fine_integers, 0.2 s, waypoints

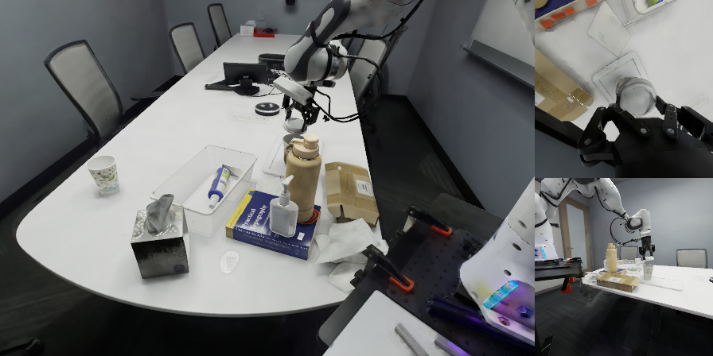R 695 -240 181, 18 0 -98, 98 0 18, 76. Camera 91 543 641, 56 -59 -58, -71 -70 3
69512,-23968,18064,21308,21248,1888,7622

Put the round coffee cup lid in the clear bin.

69605,-23766,18464,21222,21260,2041,3538
